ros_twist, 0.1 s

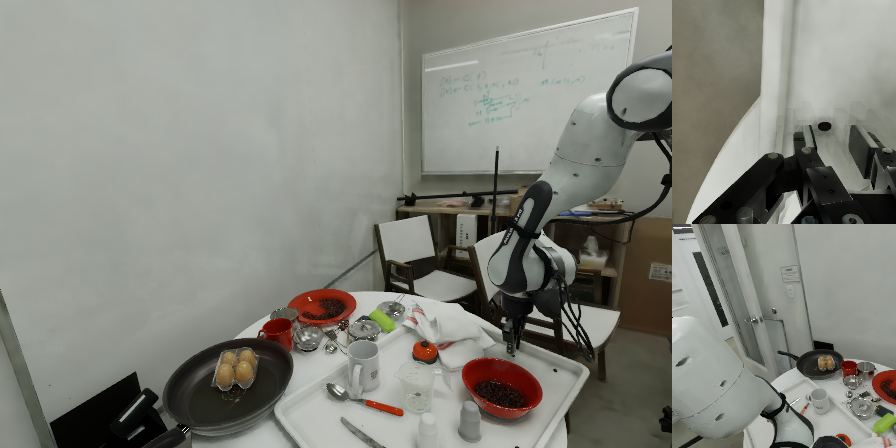R 461 -350 35, 1 0 -100, 24 97 1, 32. Camera 422 545 606, 53 -81 -24, -84 -54 -6

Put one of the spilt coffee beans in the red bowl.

twist: {linear: {x: 0.002, y: -0.001, z: -0.028}, angular: {x: 0.00, y: 0.00, z: 0.00}}
gripper: {position: 0.032}
